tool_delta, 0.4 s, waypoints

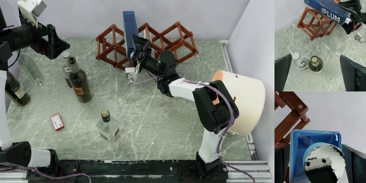R 3 695 642, -83 -6 56, 1 -100 -9, 86. L -238 512 501, 61 33 72, 77 -1 -64, 87. Camera 949, 3 86 51, 100 -3 0

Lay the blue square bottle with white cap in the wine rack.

R501465500510499508501 L500500500500500500500
